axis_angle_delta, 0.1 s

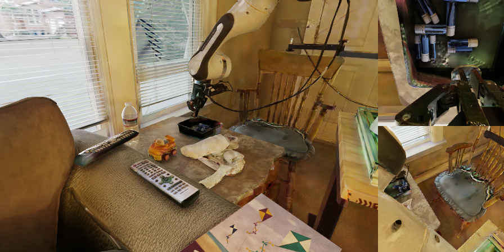R 722 -46 93, 20 -3 -98, 15 99 0, 13. Camera 218 799 460, 49 -77 -40, -84 -54 1

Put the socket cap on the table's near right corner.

position: 0.0 -0.2 -0.2; rotation: -0.22 -0.87 -0.45 0.5; gripper: 0.0
